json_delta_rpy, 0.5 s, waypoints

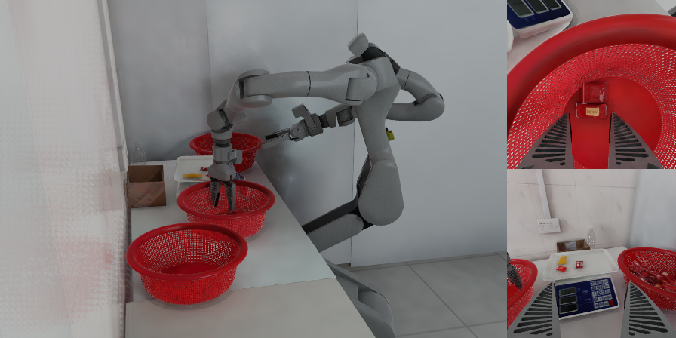R 350 -246 222, 92 3 -38, 3 -100 -1, 119. L 471 64 62, 0 0 -100, -88 48 0, 70. Camera 100 1841 868, 14 -93 -34, -99 -14 0

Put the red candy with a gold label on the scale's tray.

{"left": {"position": {"x": -2.8, "y": 1.2, "z": -36.6}, "rotation": {"roll": 0.1, "pitch": 0.2, "yaw": -0.6}, "grip": 0.59}}
